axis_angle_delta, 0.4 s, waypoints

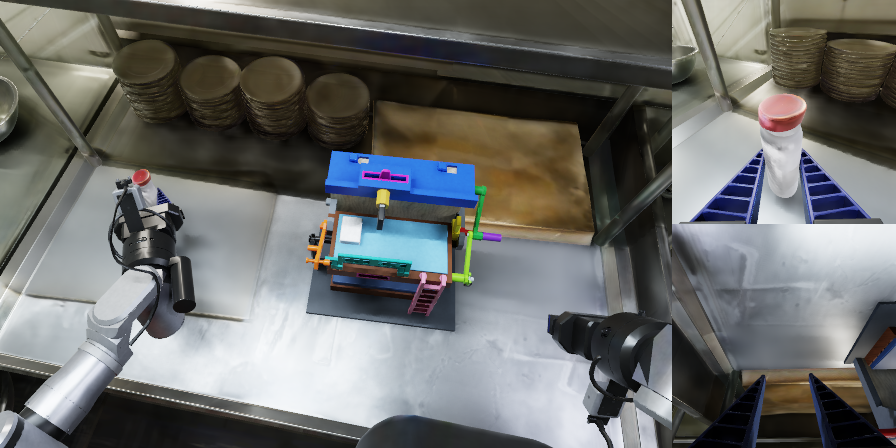R 406 -263 134, 44 3 -90, -7 100 -1, 46. L 546 521 76, 86 45 -21, 47 -88 1, 33. Camera 95 54 851, 50 10 -86, 19 -98 0

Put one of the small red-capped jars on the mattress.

right position: 0.0 0.0 0.0; gripper: 4.5
left position: 4.7 -5.9 5.3; rotation: -0.89 -0.43 0.17 23.2; gripper: 0.0
